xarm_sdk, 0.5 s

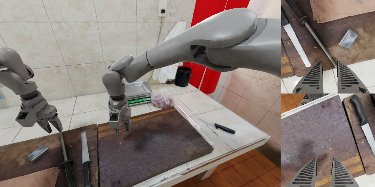R 465 124 137, 7 0 -100, 6 100 0, 47. L 472 497 135, 7 1 -100, -8 100 0, 47. Base. Camera 54 28 643, 84 0 -54, 0 -100 0
right.set_servo_cartesian([464.6, 124.2, 136.6, 180.0, 4.0, 176.7])
right.set_gripper_position(332)
left.set_servo_cartesian([472.0, 496.7, 135.3, 179.9, 3.9, -175.4])
left.set_gripper_position(332)
base.move(0.0, 0.0, 0.0)

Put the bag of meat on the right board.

right.set_servo_cartesian([464.8, 124.0, 136.5, 180.0, 4.0, 176.7])
right.set_gripper_position(341)
left.set_servo_cartesian([472.2, 497.0, 135.4, 179.9, 4.0, -175.4])
left.set_gripper_position(341)
base.move(14.7, -20.1, -2.5)
